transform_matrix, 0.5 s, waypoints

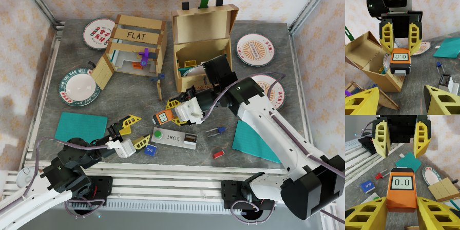R 216 -16 244, -22 87 -44, 76 44 48, 33. L 170 73 237, 54 -84 -7, -76 -45 -47, 53. Camera 10 -29 844, 32 2 -95, 3 -100 -1
right matrix: -0.612 0.759 -0.221 0.216 0.226 0.436 0.871 -0.016 0.758 0.483 -0.438 0.244; gripper: 0.033
left matrix: -0.368 -0.758 0.538 0.170 -0.306 -0.448 -0.840 0.073 0.878 -0.474 -0.068 0.237; gripper: 0.053

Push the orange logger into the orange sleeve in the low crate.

right matrix: -0.617 0.755 -0.224 0.216 0.232 0.446 0.865 -0.017 0.752 0.482 -0.450 0.244; gripper: 0.000
left matrix: -0.417 -0.724 0.549 0.187 -0.297 -0.462 -0.836 0.046 0.859 -0.512 -0.022 0.255
